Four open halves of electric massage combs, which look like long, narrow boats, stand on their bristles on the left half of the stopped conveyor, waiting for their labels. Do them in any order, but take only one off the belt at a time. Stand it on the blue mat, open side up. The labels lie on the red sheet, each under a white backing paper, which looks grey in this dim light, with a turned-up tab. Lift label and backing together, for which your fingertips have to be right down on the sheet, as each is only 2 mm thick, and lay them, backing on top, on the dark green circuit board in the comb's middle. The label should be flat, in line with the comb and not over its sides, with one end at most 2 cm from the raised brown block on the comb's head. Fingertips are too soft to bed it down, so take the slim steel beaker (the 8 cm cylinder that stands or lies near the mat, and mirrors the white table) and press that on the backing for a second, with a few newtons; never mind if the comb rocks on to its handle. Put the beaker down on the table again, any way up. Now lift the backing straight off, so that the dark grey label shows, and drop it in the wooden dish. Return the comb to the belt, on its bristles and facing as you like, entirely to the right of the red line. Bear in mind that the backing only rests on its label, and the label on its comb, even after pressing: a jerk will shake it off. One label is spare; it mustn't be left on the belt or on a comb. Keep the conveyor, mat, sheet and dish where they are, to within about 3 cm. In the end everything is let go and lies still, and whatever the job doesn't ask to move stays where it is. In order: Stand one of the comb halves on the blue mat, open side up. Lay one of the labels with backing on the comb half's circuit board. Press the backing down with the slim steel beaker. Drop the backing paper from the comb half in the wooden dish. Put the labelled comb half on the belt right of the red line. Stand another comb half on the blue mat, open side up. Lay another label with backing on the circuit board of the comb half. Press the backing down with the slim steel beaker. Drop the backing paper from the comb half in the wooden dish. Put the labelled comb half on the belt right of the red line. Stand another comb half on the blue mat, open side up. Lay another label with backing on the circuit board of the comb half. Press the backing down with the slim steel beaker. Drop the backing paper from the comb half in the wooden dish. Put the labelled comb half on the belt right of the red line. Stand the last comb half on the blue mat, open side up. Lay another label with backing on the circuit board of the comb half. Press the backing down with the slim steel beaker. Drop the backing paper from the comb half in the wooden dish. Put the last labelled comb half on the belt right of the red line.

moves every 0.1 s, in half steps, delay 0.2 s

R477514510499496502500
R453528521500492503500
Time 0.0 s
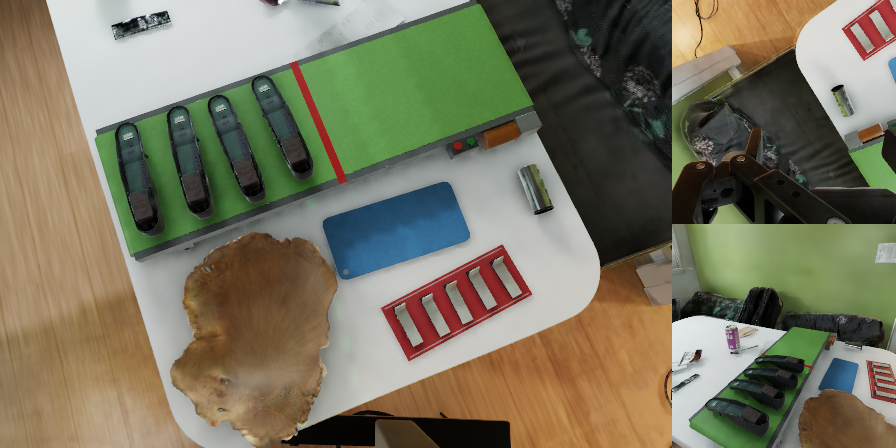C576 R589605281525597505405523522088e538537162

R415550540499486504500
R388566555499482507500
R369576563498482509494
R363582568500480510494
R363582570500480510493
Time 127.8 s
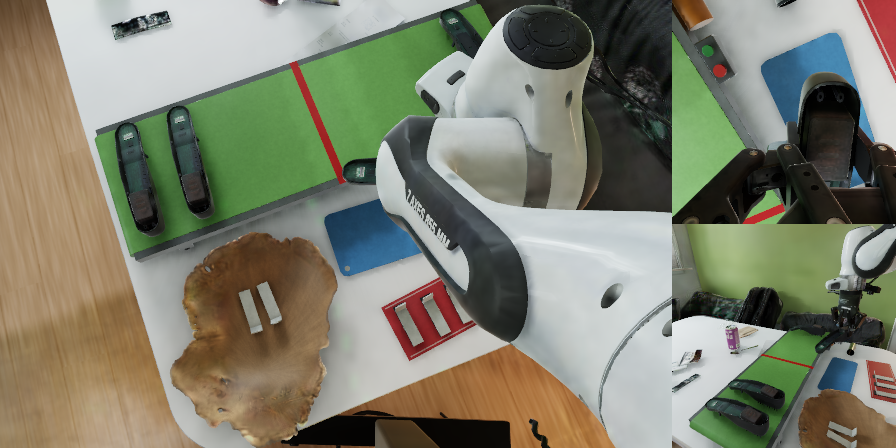C576 R543675313502600500485501401040e542545214

R497498607498572506490
R498506616498574506490
R497508620498574506490
R497508623498572506490
R495506623498572506490
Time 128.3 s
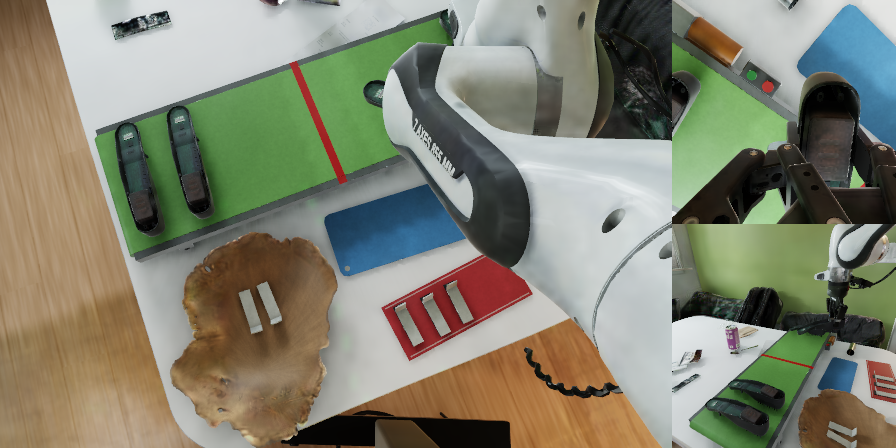C576 R545671328503600501442502419040e542550221

R496510619498572506490
R494516615498572506490
R492544591498550506490
R490572568498530506490
R488584541498514506490
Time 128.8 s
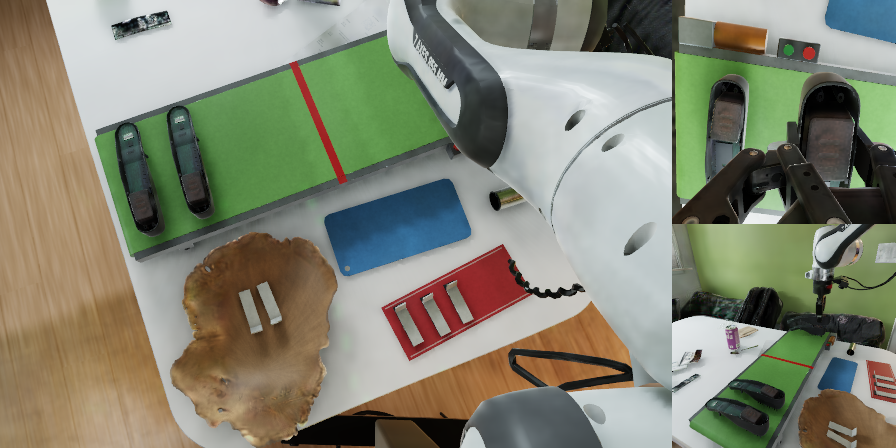C576 R547672347502600501412502453040e541561235

R489582527498506506490
R488568521
R490556520
R489540517503502505490
R488530516503502505490
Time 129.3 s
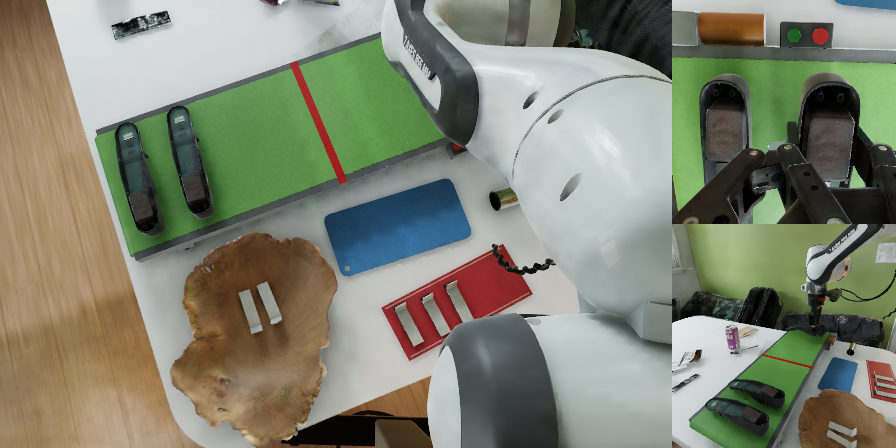C576 R547686351502600498408501461040e541572243

R488524516503502505490
R488520516503500505490
R489514514503500505490
R487508513503500505490
R487504513503500505490
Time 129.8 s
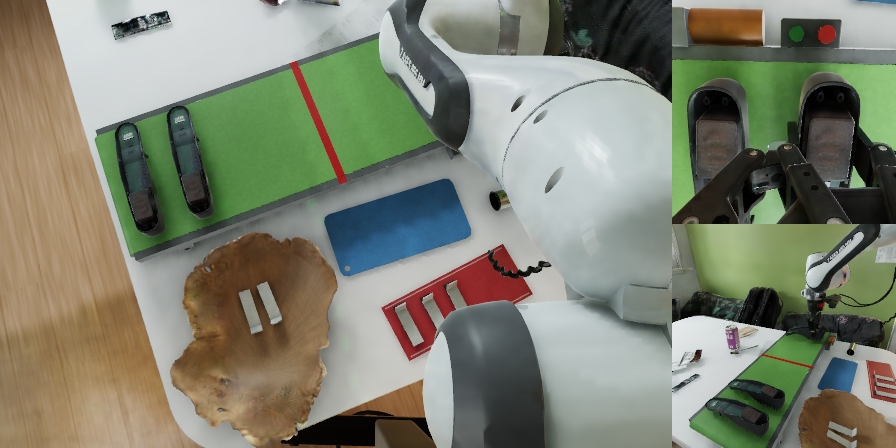C576 R547692352503600498408502462040e541574245

R487502513503500505490
R487502513
R489502511
R490502510
R494502508
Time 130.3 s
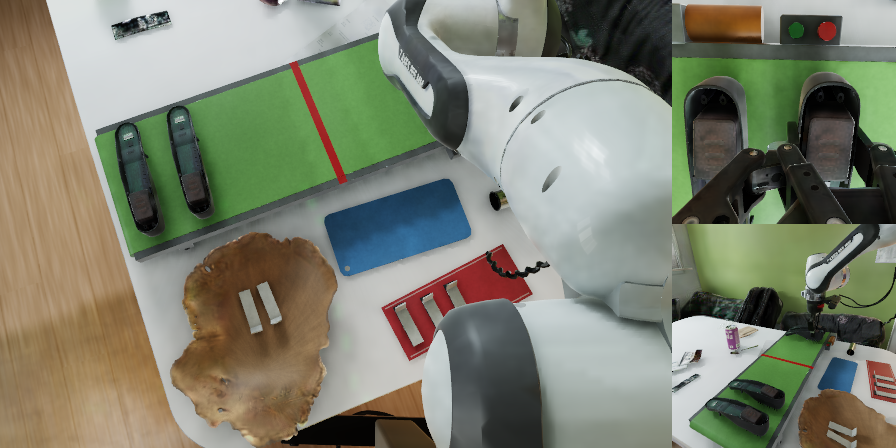C576 R547692352502600499407501462040e541575245

R496502505
hold
hold
hold
hold
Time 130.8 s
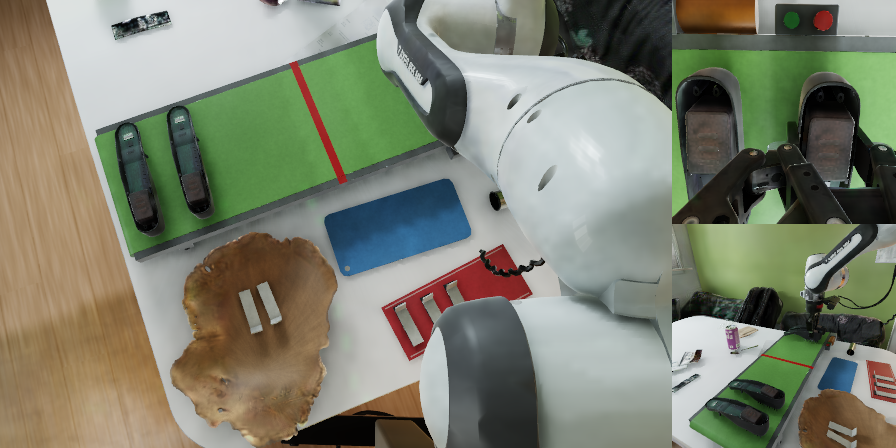C576 R545693354500600500407500462040e541576245

hold
R501498498499500502516
R501498498499500502516
R501498498498500499516
R502498497498500499511
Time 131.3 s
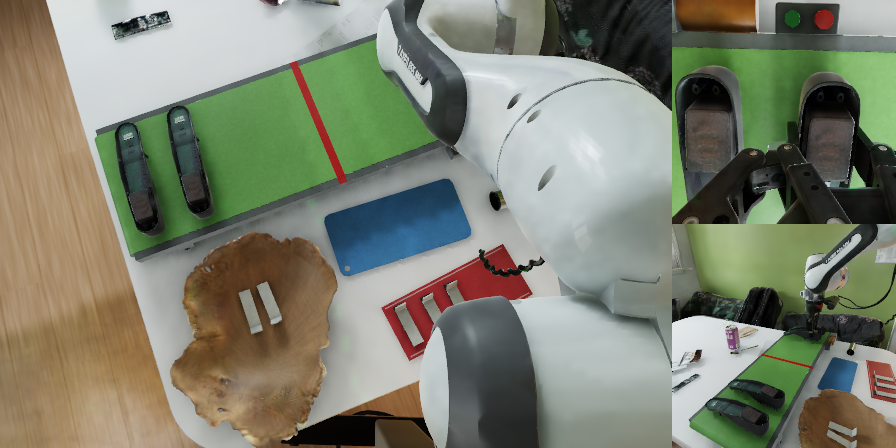C576 R545693354500600500408500462043e541576245

R504482495
R502464494
R486428486
R467398474
R420406452
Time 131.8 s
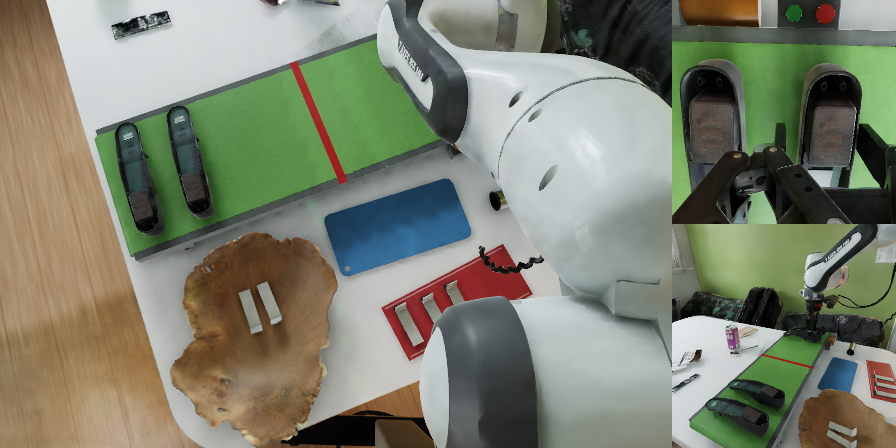C576 R545691355500600501408500462056e540575245

R379428430496504499500
R350460410496506499500
R341482398495506496500
R345490396497506495500
R354490401499506494500
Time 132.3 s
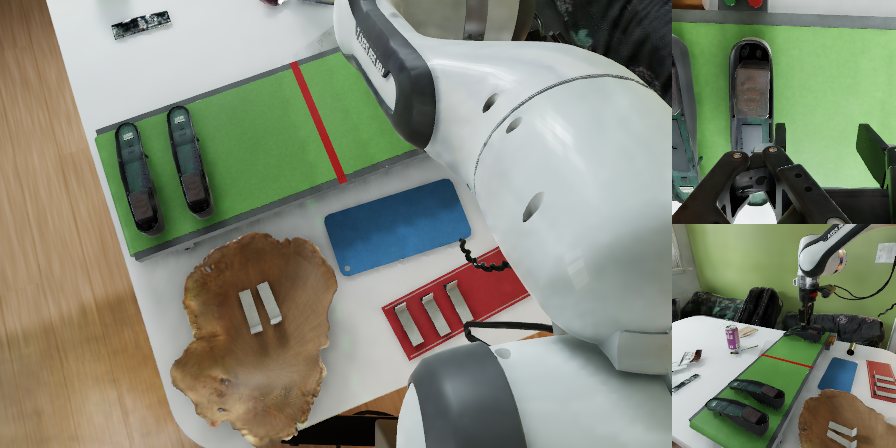C576 R527678351498600500408498461056e535567239

R360488403501506496500
R363486405502506494500
R365484406502506494500
R364484408502506494500
R363486410504506495500
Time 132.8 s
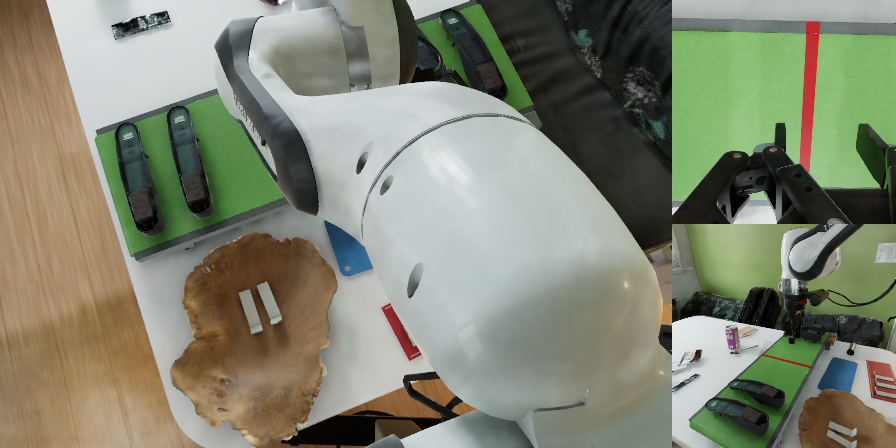C576 R495677336498600498408497462056e525561232

R363488412504506495500
R364488414504506495505
R365488416504506495505
R376502425504506495505
R388516432504506495500
